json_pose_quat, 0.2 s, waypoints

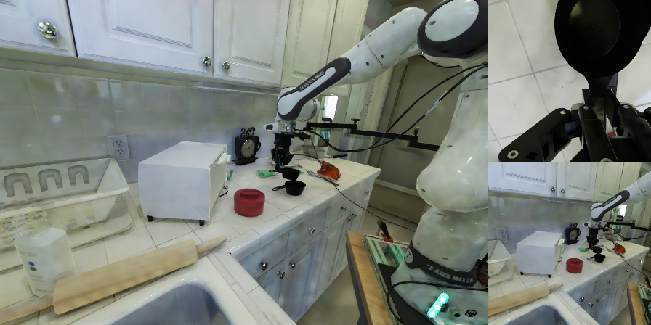R 460 -287 115, 1 5 -100, -71 71 3, 18. Camera 362 535 399, 29 -91 -31, -94 -32 6
{"arm": {"position": [0.460, -0.287, 0.115], "rotation": [0.013, -0.382, 0.924, 0.023], "gripper": 0.018}}

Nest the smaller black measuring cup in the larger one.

{"arm": {"position": [0.430, -0.270, 0.106], "rotation": [0.015, -0.379, 0.925, 0.006], "gripper": 0.001}}
